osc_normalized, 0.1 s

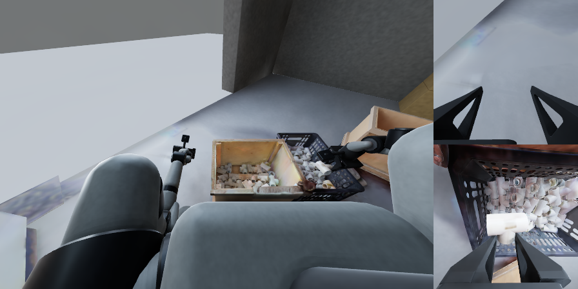R 372 -458 263, 3 2 -100, 100 5 3, 33. L 593 273 122, 75 11 -65, -3 -98 -20, 89. Base. Camera 63 60 740, 69 0 -72, 0 -100 0

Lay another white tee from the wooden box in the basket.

[-0.032, -0.064, -0.124, 0.000, 0.000, 0.000, 0.55, 0.000, 0.000, 0.000, 0.000, 0.000, 0.000, -0.98, 0.000, 0.000, 0.000]
